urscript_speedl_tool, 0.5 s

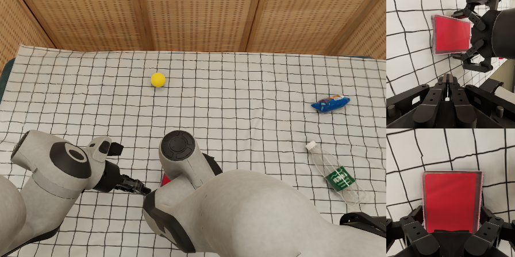R -28 855 173, 0 100 0, -25 0 -97, 80. L -133 781 124, 65 74 -17, 72 -67 -18, 1. Camera 870, 0 93 37, 100 0 0

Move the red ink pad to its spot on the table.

speedl(in_tool([0.000, 0.000, 0.002, 0.00, 0.00, 0.00]), a=5) # right
rq_move(0) # right
speedl(in_tool([0.000, 0.000, 0.000, 0.00, 0.00, 0.00]), a=5) # left
rq_move(255) # left
